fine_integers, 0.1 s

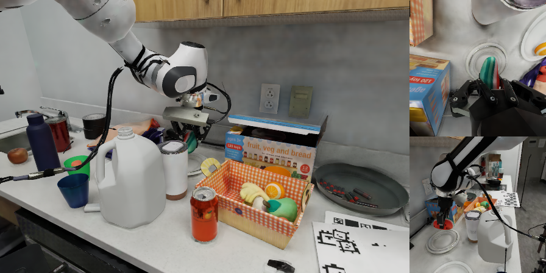R 688 254 103, 12 23 -97, -52 84 13, 44. Camera 178 -348 448, 64 67 -38, 72 -70 -1
68819,25396,10284,-7892,28418,2785,4420

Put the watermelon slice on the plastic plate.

69905,26434,7989,-8237,29605,3722,461
